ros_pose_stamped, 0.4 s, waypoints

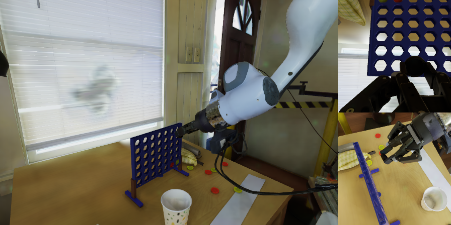R 598 59 243, 78 -29 -55, 33 94 -3, 31. Camera 363 636 479, 43 -87 -25, -89 -45 1
pose: {position: {x: 0.5976, y: 0.0594, z: 0.2430}, orientation: {x: 0.143, y: 0.868, z: -0.091, w: 0.466}}
gripper: {position: 0.0313}

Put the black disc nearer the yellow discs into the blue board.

pose: {position: {x: 0.6477, y: 0.0509, z: 0.2902}, orientation: {x: 0.127, y: 0.775, z: -0.100, w: 0.611}}
gripper: {position: 0.0002}
